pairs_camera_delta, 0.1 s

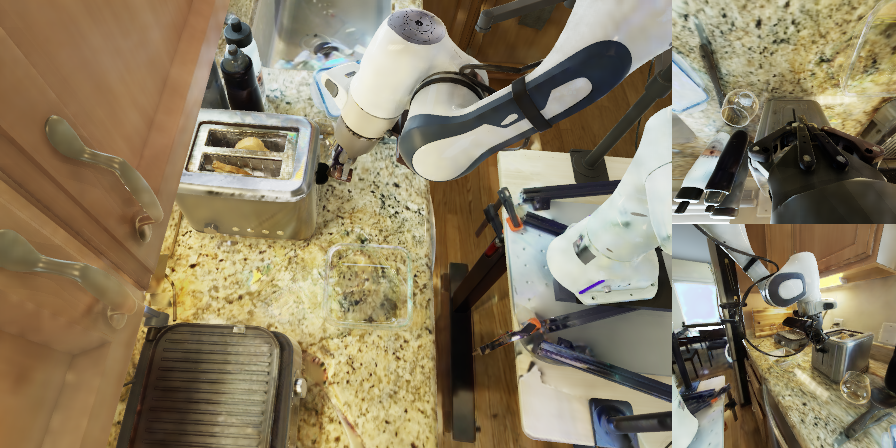R -4 -98 813, -31 41 86, -11 88 -46, 0. Camera 828, 0 -46 -89

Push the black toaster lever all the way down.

position x=-9 y=+11 z=+21 rotation rx=-0.1 ry=-0.4 rz=-0.2
